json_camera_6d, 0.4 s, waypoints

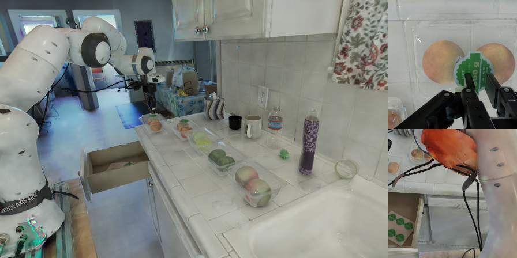R -238 -104 1269, 6 92 38, -41 -33 85, 20. Camera 489, -6 -92 -38
{"arm": {"position": [-0.238, -0.104, 1.269], "rotation": [-0.910, 0.205, -0.360, -0.410, -0.327, 0.851], "gripper": 0.020}}

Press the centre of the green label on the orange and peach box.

{"arm": {"position": [-0.237, -0.084, 1.273], "rotation": [-0.906, 0.207, -0.368, -0.419, -0.324, 0.848], "gripper": 0.000}}
